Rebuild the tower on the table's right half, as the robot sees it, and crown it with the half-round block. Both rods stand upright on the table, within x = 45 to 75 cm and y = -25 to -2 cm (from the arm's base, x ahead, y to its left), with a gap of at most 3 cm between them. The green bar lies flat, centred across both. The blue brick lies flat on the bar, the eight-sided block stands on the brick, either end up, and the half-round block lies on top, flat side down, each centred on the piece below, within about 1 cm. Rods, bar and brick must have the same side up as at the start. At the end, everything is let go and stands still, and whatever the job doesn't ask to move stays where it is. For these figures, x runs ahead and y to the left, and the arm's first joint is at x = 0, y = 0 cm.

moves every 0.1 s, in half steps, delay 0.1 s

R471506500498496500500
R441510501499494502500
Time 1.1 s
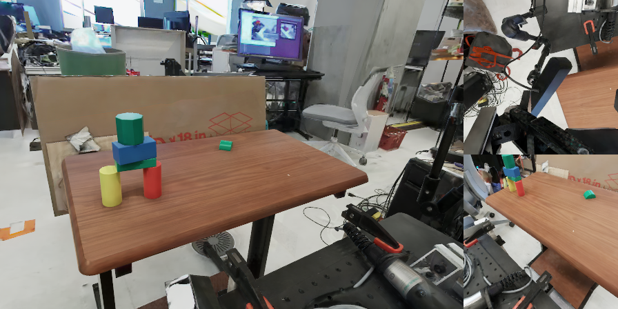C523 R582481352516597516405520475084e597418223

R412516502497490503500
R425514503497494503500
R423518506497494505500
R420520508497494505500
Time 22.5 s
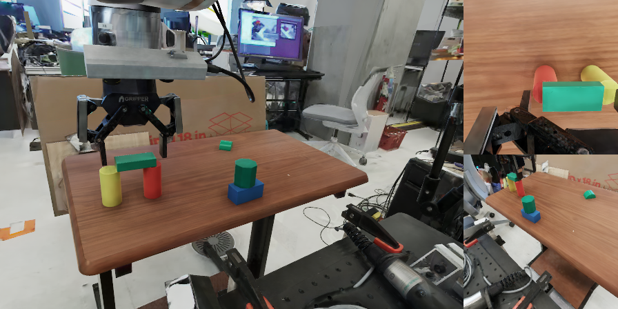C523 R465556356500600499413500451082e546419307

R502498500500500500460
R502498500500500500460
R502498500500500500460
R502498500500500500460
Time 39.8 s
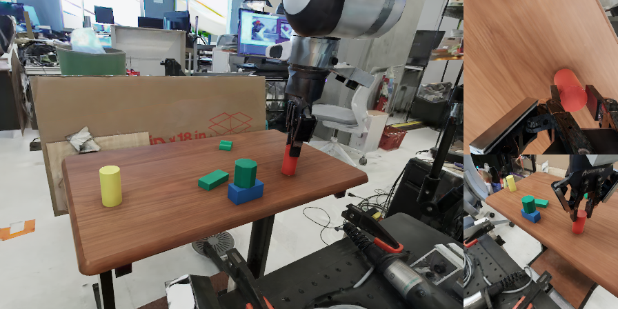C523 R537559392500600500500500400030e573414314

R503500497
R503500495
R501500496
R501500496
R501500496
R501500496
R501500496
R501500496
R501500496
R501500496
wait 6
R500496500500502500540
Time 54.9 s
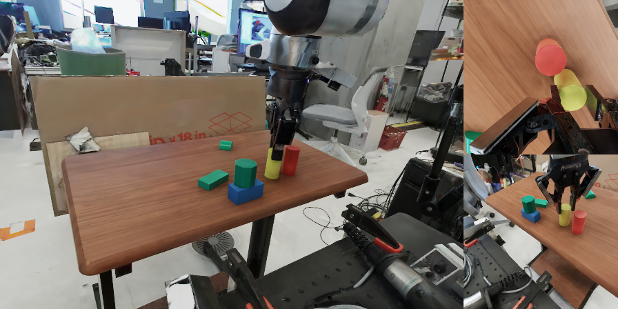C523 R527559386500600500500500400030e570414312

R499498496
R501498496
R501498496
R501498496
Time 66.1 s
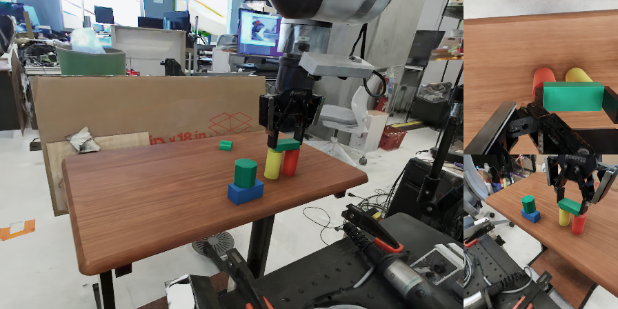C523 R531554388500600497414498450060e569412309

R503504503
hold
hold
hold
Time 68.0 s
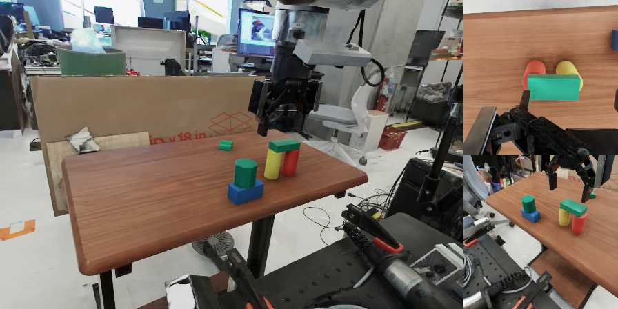C523 R526549385500600501415501448084e569409304

R450490407496492499500
R465492430
R474496442498496500500
R479500454
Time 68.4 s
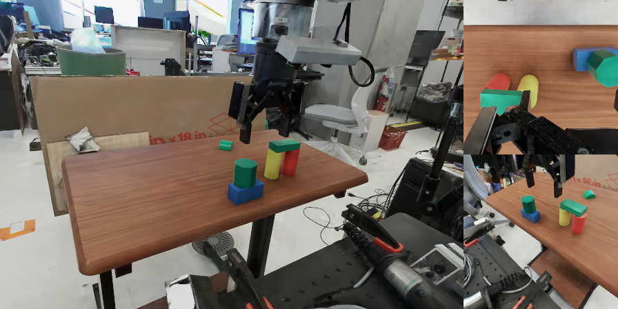C523 R518549373501600499417500444084e568408299

R478504460500498502500
R479504464
R481502470500498502500
R484500475
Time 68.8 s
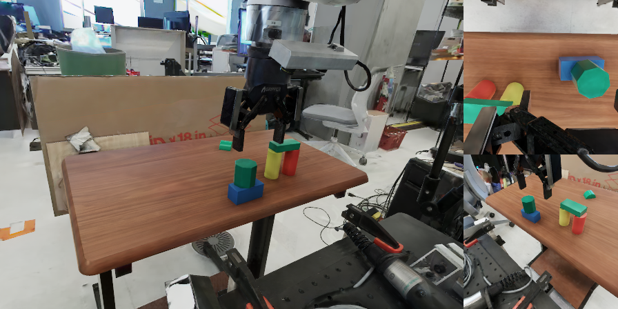C523 R515551368501600499418500443084e567407298

R487500478
R487500480500498502500
R487500480
R487500480
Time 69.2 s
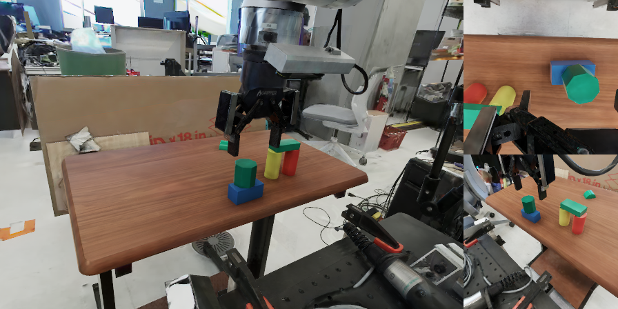C523 R513551365501600499419500442084e566407297

R490498484
R493498489
R494496493
R497496495
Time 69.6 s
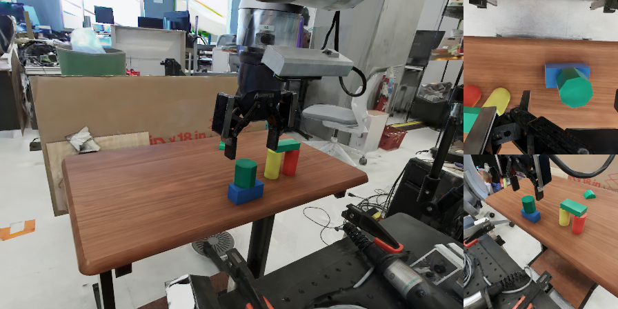C523 R512552363500600499419500441084e566407297

R497494495
R497494495
R497496495
R499496496
R501496498
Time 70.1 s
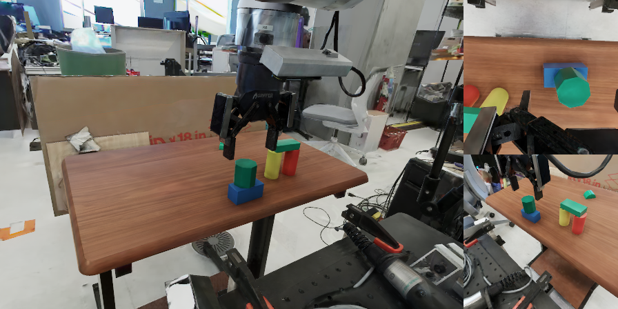C523 R512552363500600499419500441084e566407297

R502496500
R502496500
hold
hold
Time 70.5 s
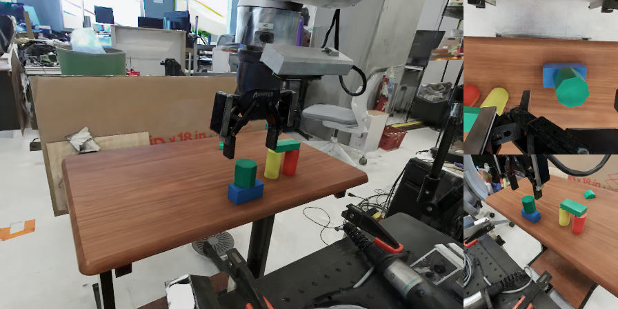C523 R512551363500600500419500441084e566407296

hold
hold
hold
hold
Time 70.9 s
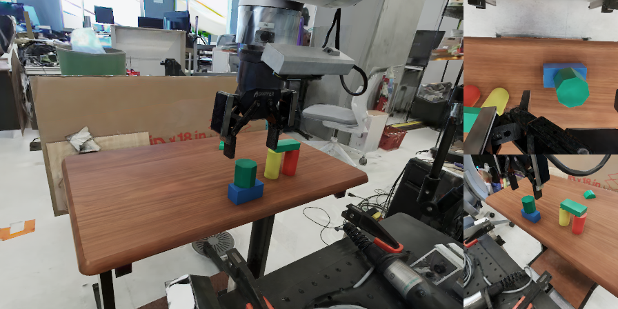C523 R512551363500600500419500442084e566407296

hold
R500526500
R500548500
R499564502
R499558504
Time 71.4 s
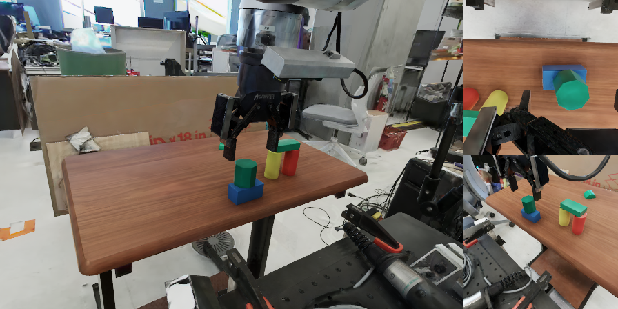C523 R512553362499600499419499442084e566407297

R500556508
R500550510
R499546513
R499542513
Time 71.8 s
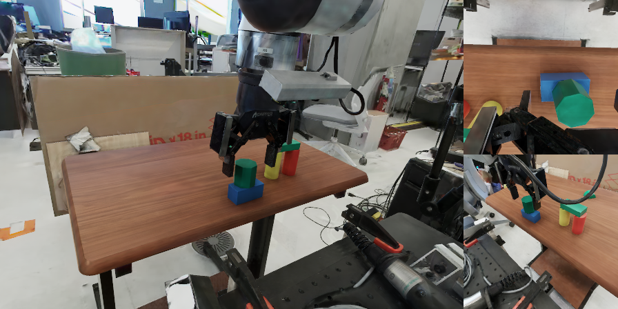C523 R512559361499600499419498442084e564409301

R499540513
R497538513
R497536513
R495536513
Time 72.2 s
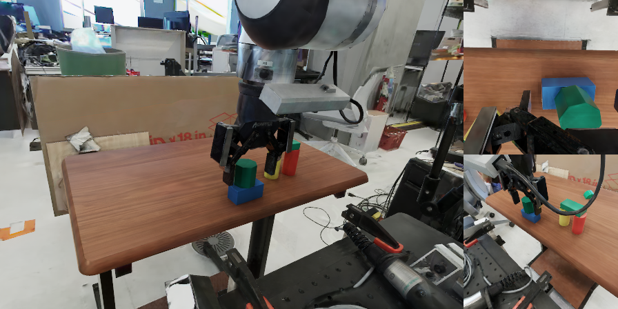C523 R512563361499600498418498442084e563411304

R495532513
R493526514
R493520514
R491516514
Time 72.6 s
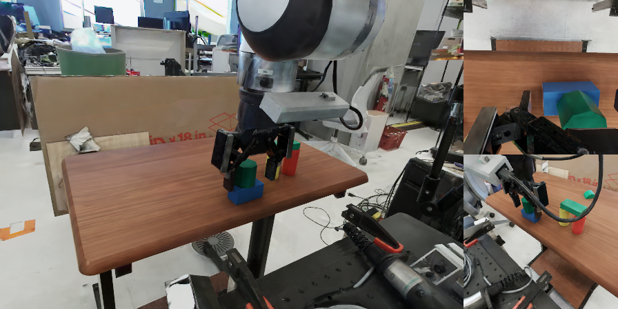C523 R513566361499600498418498442084e562412306

R493514514
R493514514
R493514512
R494512508
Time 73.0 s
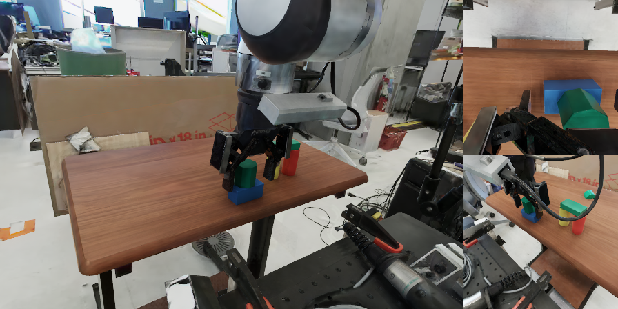C523 R512566362499600499419499442084e562413307

R497508505
hold
hold
R502496500
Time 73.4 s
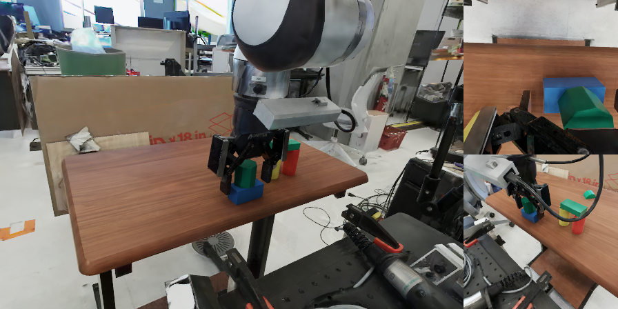C523 R512568363500600499419499442084e560414309

R501494498
R501496498
R501496498
R501496498
R501496498
R501496498
R501496498
R501496498
R501496498
R501496498
R501496498
R503498495
R503498495
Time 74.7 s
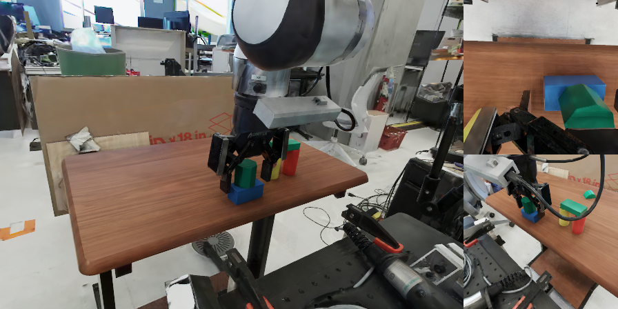C523 R511568363500600500419500442084e561414309

R503500495
hold
hold
hold
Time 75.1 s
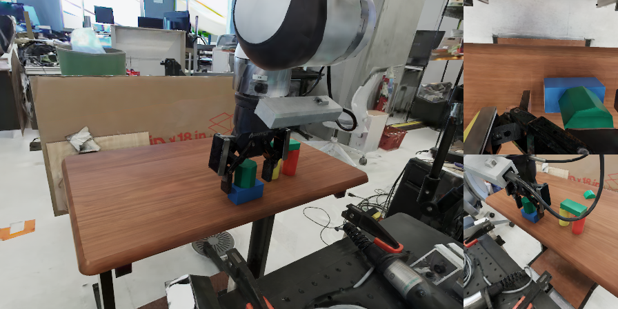C523 R512568363500600499419500442084e561414308

hold
hold
R500500500500500500460
R500500500500500500460
R500500500500500500460
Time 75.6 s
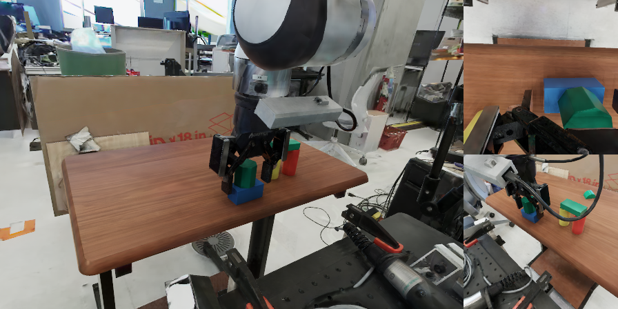C523 R512568362500600499419500441076e561414308

R500500500500500500460
R500500500500500500460
R500500500500500500460
R500500502500500500460
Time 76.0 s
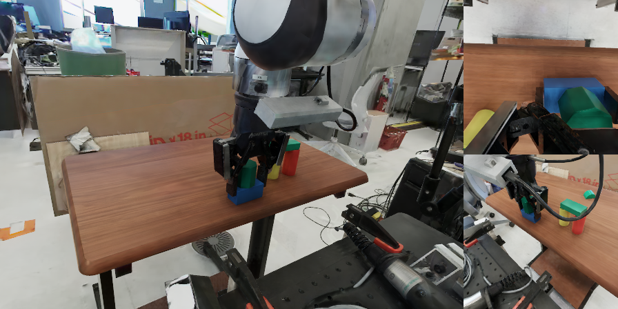C523 R512567362500600499419500441059e561413308

R500500502500500500460
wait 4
R500476502
R500452502
R511416514500504498490
R522386524500508498490
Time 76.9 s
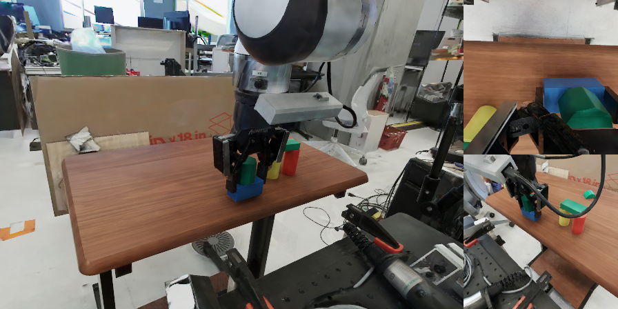C523 R512565363500600500419500442059e562412306

R541376546498508500490
R554380563498508500490
R560408572498506500490
R558438575496506501490
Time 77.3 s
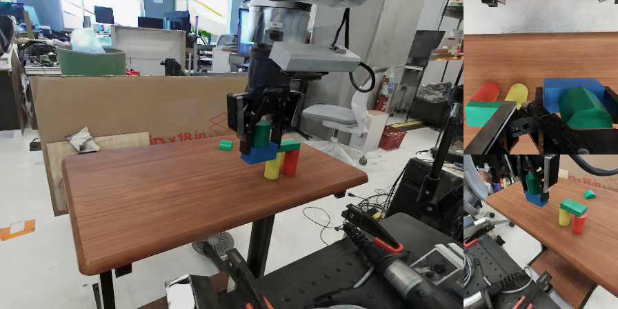C523 R518549370501600501416501446059e568407297

R551462568496504501490
R544486566495504503490
R537500561495502503490
R530508557495502503490
